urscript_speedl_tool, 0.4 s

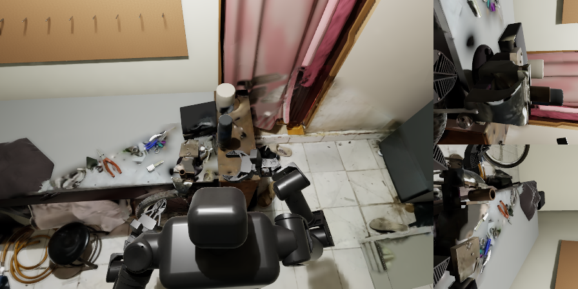R 19 955 431, -94 31 17, 18 0 98, 94. L -256 1119 315, 48 14 87, 88 0 -48, 0. Camera 1175, 0 87 49, 100 0 0

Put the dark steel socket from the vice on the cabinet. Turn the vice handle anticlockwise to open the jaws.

speedl(in_tool([0.012, -0.015, 0.055, 0.11, -0.01, -0.03]), a=5) # right
rq_move(0) # right
speedl(in_tool([-0.027, 0.019, 0.007, -0.01, 0.00, 0.00]), a=5) # left
rq_move(255) # left
